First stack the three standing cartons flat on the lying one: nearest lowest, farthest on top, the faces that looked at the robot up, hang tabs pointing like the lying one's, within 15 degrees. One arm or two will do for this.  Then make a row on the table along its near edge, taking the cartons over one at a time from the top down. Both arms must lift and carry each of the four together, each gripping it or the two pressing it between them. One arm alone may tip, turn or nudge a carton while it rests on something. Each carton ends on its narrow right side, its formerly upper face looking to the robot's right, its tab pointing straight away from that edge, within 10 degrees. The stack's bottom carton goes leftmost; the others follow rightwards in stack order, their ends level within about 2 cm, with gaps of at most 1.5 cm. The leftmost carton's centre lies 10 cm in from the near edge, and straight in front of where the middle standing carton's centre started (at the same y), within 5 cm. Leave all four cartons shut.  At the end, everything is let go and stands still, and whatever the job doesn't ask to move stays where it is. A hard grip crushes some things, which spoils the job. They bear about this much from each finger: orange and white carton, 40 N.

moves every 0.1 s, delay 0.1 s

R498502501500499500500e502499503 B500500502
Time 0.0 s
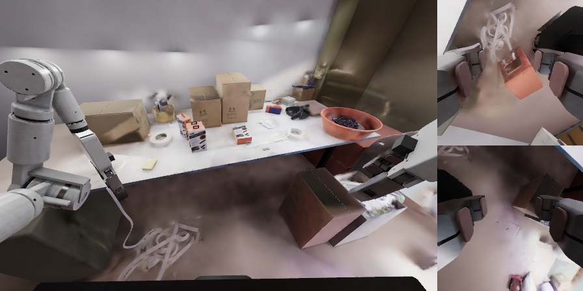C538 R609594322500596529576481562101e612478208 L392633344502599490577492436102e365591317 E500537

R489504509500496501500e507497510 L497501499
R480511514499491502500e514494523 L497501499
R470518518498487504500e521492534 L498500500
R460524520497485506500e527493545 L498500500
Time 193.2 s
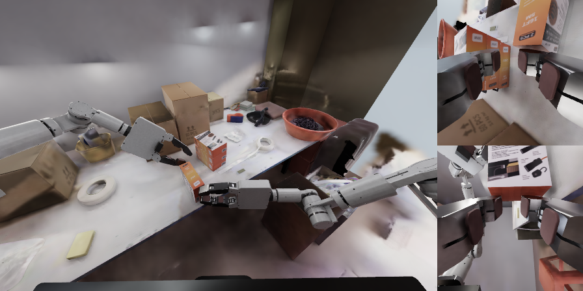C538 R479641342400504503504600495045e647582318 L457631389573567514447568450045e338561302 E500537

R502503501 L502505500
R500506501 L501506499
R500507501 L500507499
R500506500 L500506499
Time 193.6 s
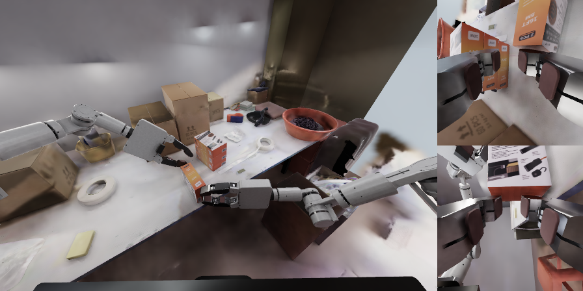C538 R480643343400506503506600495045e647581318 L458633390573567514447568450045e339562303 E500537

R502503497 L499503502
R503501495 L497501504
R504500495 L497500505
R503500497 L498500504
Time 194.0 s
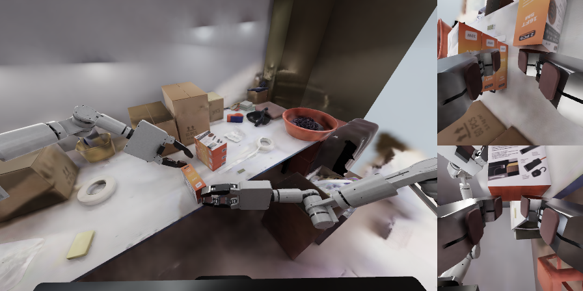C538 R481644343400506504506600495045e647581317 L458634390573567513447568450045e340563303 E500537

R502500497 L498500504
R503499496 L498499504
R503499496 L498498504
R502499497 L498498504
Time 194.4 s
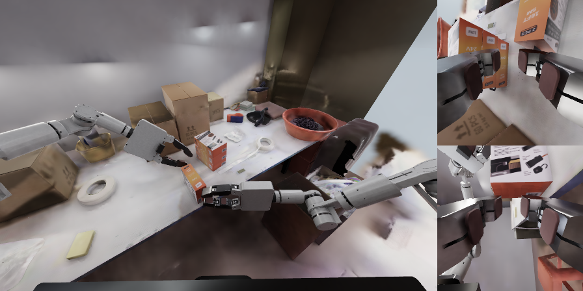C538 R482643341400506504506600495045e649581317 L457634391573567513447568449045e340563304 E500537

R502499498 L498499502
R502494499 L499494501
R501489498 L499489502
R501489498 L499489503
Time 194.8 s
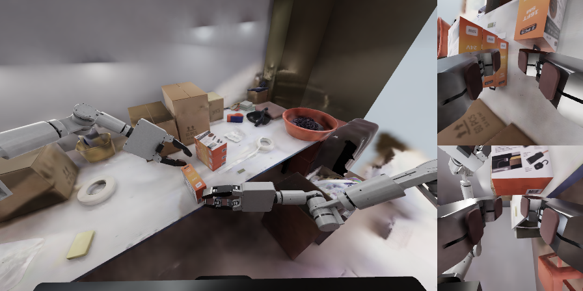C538 R483642340400506504506600494045e650580316 L456633392573567512446567449045e341562304 E500537

R501494499 L499494502
L500498501
hold
hold
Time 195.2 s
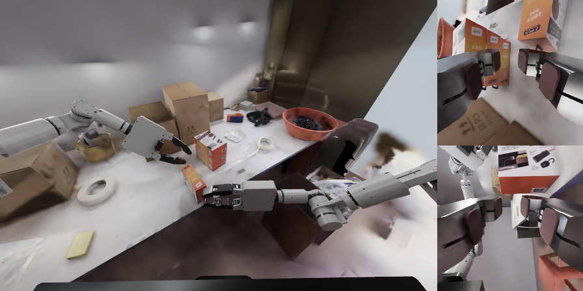C538 R483640339400506504506600494045e652578316 L456631393573567512446568449045e341561305 E500537

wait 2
R506499502502500496500 L500498503
R511497504505500493500 L499497507500499499500
R513493506506500492500 L500496509501498499500
R509495504503500494500 L500498505
R507495506504499494500 L500497505501499499500
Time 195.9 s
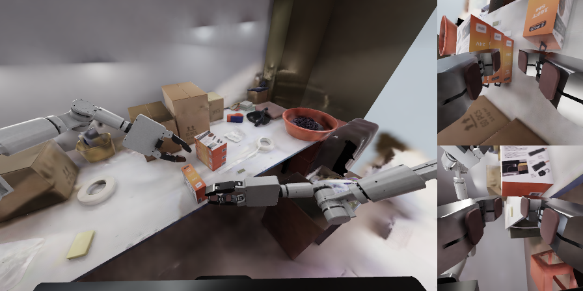C538 R487638341401515504515599501046e655569314 L456629395573566514448568449045e342561305 E500537

R509496507506499492500 L499496508
R509493509507499492500 L499496509501498499500
R508494509507499492500 L500496510
R508494511508499491500 L500495509501499499500
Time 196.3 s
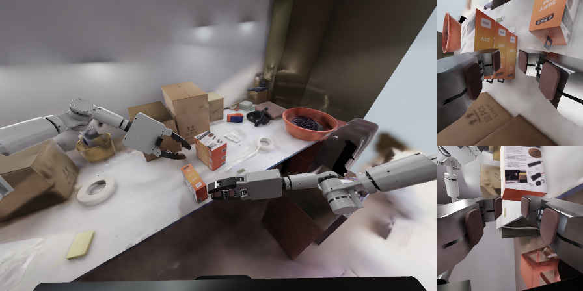C538 R490637344403526505526596509046e657559313 L455628399574565516450570449045e342561305 E500537

R507493510507499492500e497469498 L500496509501498499500
R506493510507499492500e494469499 L500496508501498500500
R506495511507498491500 L500496509502499500500
R505494511507498492500 L500496509502499499500
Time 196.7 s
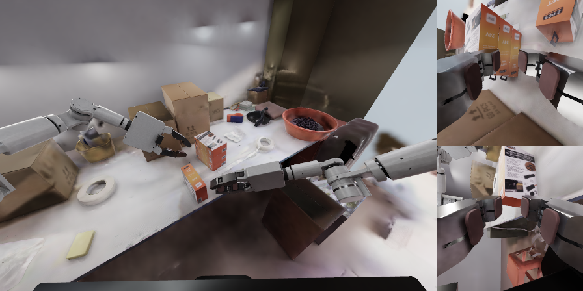C538 R493635348407537506538591519046e656547312 L455626402574565519452571448045e343561306 E500537

R505495512508499492500 L500496508
R504495512507499492500 L499496509501498499500
R504495510506499492500 L500496509
R504494511507499492500 L500496509501498499500
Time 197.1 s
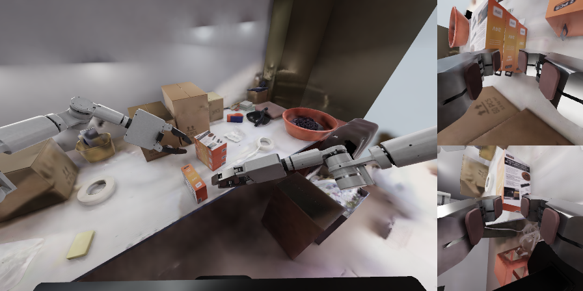C538 R495633353412547509548583529046e653535311 L455624406574563522453572449045e343561306 E500537

R504494513508498492500 L500496509
R503495512508498492500 L499496508501499499500
R504495512507499491500 L499496509501498499500
R504495511507499491500 L500496509501498499500
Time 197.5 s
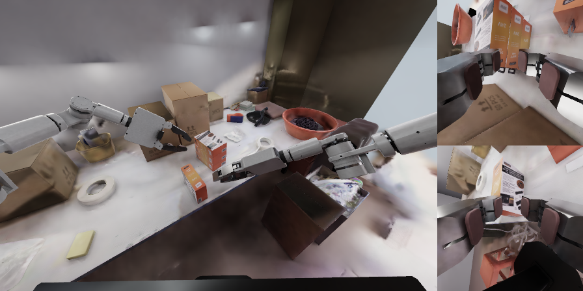C538 R497631358418556513556573539046e647524309 L455623409575562524456574449045e344561306 E500537

R504495511508498492500e484476494 L500496509
R504495511507498492500 L500496509501498500500
R504495513507499491500 L500495509502498500500
R504495512507499492500 L500495508502499499500
